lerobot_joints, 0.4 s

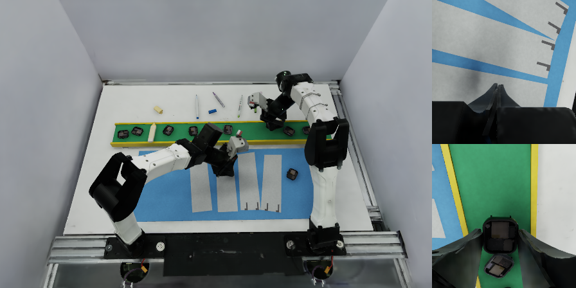R joints 9 132 120 -71 -23 -73, 458 -198 88, 6 41 -91, 99 -11 1, 36. L joints -42 100 62 -14 35 14, 240 -32 91, -1 -75 -66, -94 -23 27, 0. Camera -162 26 962, 52 0 -86, -1 -100 -1
{"right_j1.pos": 8.6, "right_j2.pos": 131.7, "right_j3.pos": 120.0, "right_j4.pos": -71.5, "right_j5.pos": -23.0, "right_j6.pos": -72.8, "right_grip.pos": 40, "left_j1.pos": -42.5, "left_j2.pos": 99.8, "left_j3.pos": 62.3, "left_j4.pos": -14.3, "left_j5.pos": 34.7, "left_j6.pos": 14.1, "left_grip.pos": 0}

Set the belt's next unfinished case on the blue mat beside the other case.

{"right_j1.pos": 6.3, "right_j2.pos": 118.4, "right_j3.pos": 106.9, "right_j4.pos": -67.5, "right_j5.pos": -21.1, "right_j6.pos": -57.6, "right_grip.pos": 33, "left_j1.pos": -42.5, "left_j2.pos": 99.8, "left_j3.pos": 62.3, "left_j4.pos": -14.3, "left_j5.pos": 34.7, "left_j6.pos": 14.1, "left_grip.pos": 0}
